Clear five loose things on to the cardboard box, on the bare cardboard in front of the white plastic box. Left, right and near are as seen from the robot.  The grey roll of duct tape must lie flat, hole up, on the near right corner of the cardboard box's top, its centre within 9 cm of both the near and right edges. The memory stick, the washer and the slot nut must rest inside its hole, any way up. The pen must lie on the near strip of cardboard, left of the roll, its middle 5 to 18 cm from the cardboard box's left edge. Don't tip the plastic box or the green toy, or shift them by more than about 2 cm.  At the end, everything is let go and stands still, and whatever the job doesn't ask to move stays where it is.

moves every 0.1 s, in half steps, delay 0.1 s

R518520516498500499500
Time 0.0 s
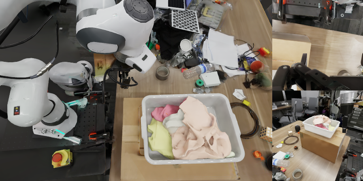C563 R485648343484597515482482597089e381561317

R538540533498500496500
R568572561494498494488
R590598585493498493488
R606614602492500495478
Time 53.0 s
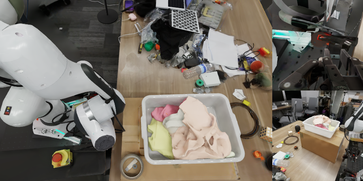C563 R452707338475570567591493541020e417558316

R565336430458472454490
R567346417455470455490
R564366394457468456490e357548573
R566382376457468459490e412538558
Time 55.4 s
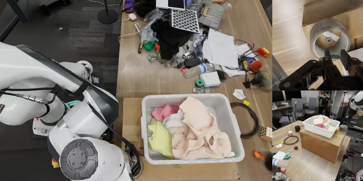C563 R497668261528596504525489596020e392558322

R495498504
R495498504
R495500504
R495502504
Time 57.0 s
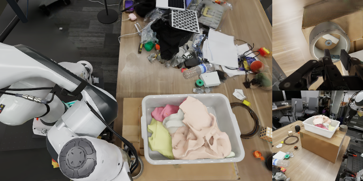C563 R495669262527596504524489596020e391558321

R519570493
R521572492
R520554491
R515536491
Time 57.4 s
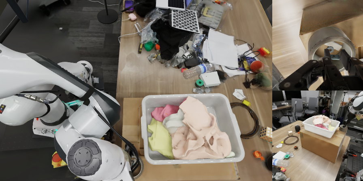C563 R496678263527596504525489596020e396557319

R514518490
R514508490
R514506490498498496514
R514506490498498496510
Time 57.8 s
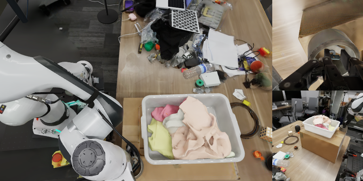C563 R497680263526596503525490596020e399557317

R510506492499500497510
R506506494
R505504496
R505502496
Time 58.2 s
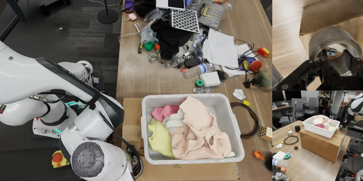C563 R498681262528596503525490596030e400557317

R504498498
R503498499
hold
hold
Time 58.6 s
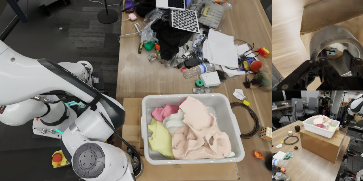C563 R498681261528596503525490596030e400557317

hold
R499468502
R499436502
R480404506500498504500
R458380511499496509500
R401400523498492522500
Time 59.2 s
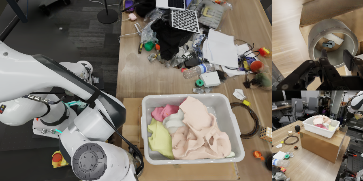C563 R499675261527596505523489597030e397557319

R355426532496490533500
R326478544494486543500
R317516550492484550500
R332566557491482551500
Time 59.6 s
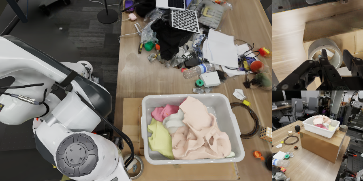C563 R483665266512599507516491598030e385560326

R348600561490482553500
R367626558490482550500
R378638555490484550500
R390648544490486546500
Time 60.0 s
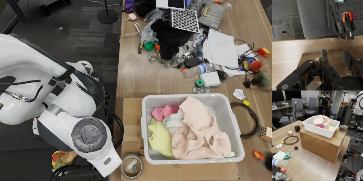C563 R463678276487599506505494600030e383561330

R404656532490488539500
R421666516492492528500
R432672507493496519500
R450626497494500513500
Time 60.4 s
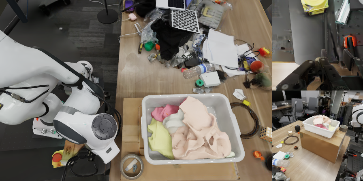C563 R451700282471596502498498600030e394558325

R464578496496502510500
R481534493496502507500
R492508490493502503500
R496498488492502502500
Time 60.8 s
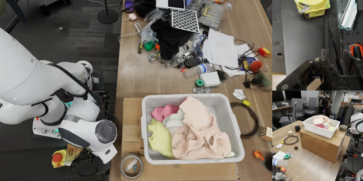C563 R446713284466594503497496600030e410556317

R495496490492502502500
R494498491494502501500
R493498496
R495498497
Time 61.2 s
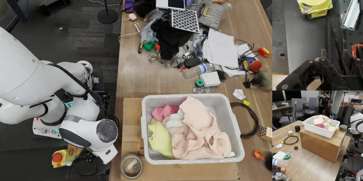C563 R446713282466594500498499600030e410556317

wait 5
R498500503
R498500503
R498500503
hold
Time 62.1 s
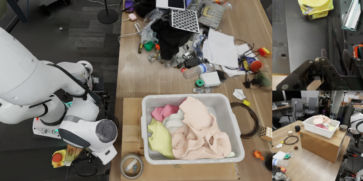C563 R446713282466594500498500600030e410556317

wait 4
R490520501
R478540501
R469560500
R462572500
R469574500
